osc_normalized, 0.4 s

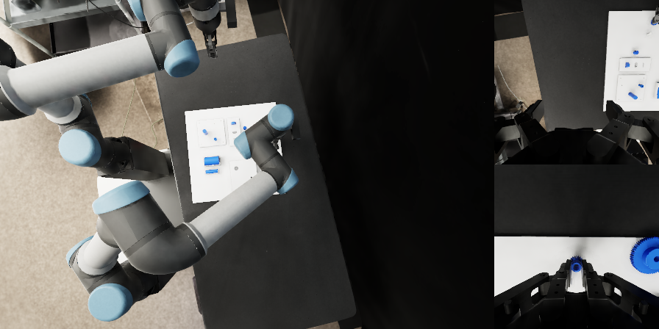R 648 161 50, -1 0 -100, -14 -99 0, 14. L 510 454 301, 0 0 -100, -15 -99 0, 85. Camera 500 -19 1081, 2 9 -100, 97 -25 0

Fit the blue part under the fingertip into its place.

[0.000, -0.004, -0.020, 0.000, 0.000, 0.000, 1.00, 0.000, 0.000, 0.000, 0.000, 0.000, 0.000, -1.00]
